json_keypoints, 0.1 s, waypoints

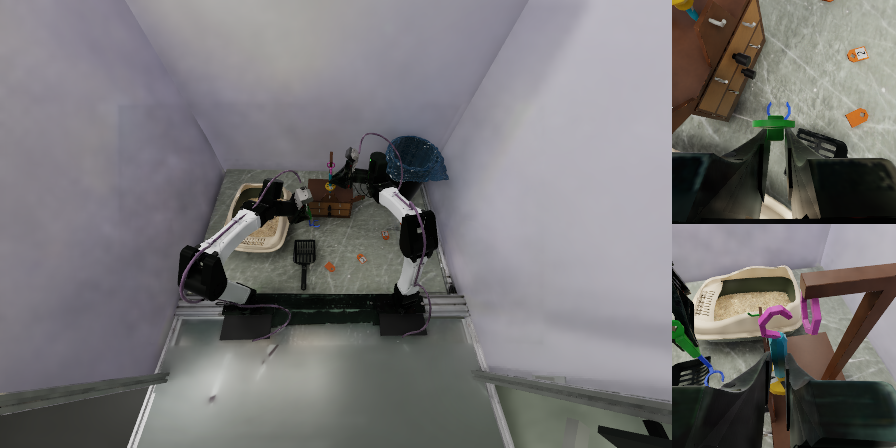R 452 -22 269, 20 98 -7, 98 -20 -1, 14. L 318 77 199, 29 -80 -52, -94 -34 0, 13. Camera -164 2 957, 50 -5 -86, -2 -100 4
{"right": {"points": [428.1, -138.9, 277.9, 435.1, -18.3, 269.1, 468.6, -25.1, 268.9]}, "left": {"points": [282.3, 173.5, 261.1, 302.1, 71.5, 198.9, 332.9, 82.7, 199.0]}}

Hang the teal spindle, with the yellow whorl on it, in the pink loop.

{"right": {"points": [427.8, -138.9, 277.1, 442.1, -19.7, 269.0, 461.7, -23.7, 269.0]}, "left": {"points": [282.8, 173.0, 261.2, 308.5, 73.4, 198.7, 327.3, 80.3, 198.7]}}
